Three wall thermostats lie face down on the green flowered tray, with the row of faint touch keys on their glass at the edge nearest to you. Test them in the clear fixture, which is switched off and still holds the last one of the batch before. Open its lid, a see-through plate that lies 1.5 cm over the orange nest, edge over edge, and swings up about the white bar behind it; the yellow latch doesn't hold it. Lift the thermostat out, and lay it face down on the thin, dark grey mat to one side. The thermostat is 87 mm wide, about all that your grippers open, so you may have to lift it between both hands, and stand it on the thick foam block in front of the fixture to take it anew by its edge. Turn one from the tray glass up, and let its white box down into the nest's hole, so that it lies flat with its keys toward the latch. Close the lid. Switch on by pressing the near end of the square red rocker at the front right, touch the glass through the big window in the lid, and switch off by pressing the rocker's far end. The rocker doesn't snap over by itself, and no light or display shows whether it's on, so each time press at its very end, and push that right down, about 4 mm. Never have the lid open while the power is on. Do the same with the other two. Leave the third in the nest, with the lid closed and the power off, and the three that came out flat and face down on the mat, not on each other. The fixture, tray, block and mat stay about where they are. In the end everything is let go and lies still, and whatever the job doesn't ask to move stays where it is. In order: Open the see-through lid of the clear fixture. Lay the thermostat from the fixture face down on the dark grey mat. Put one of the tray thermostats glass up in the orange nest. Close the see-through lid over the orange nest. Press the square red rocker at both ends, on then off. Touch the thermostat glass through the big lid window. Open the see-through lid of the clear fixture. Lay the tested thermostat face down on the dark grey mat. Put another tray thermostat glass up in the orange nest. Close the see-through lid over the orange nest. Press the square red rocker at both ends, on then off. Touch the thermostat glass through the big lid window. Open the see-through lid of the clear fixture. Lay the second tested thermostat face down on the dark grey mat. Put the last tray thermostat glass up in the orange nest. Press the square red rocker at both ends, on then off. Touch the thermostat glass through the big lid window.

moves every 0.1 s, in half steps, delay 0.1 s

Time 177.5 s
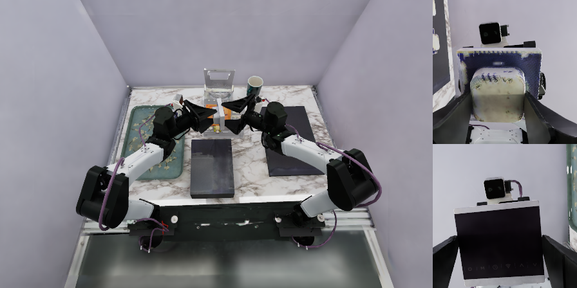C561 R503642369417503556497599490088 L496640366579502562502400501053

R488500484514490498490
R488498484514490498490
R488498484514490498490 L501496499496502496490
R488498484513490496490 L501496499496502496490
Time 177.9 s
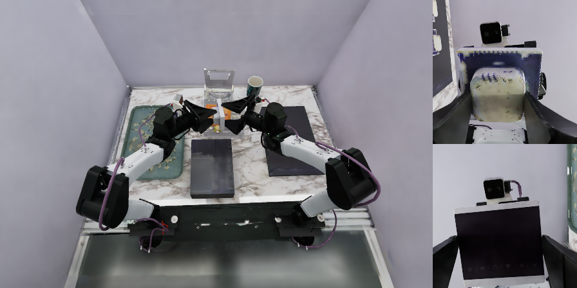C561 R503642369417502556497600492088 L496641366579502562503400500053

R488498484511490498490 L501496499495502494490
R490496482511490498490 L501496499495502494490
R490496482511490498490 L501496499495502494490
R490496482510490499490 L501494499495502494490
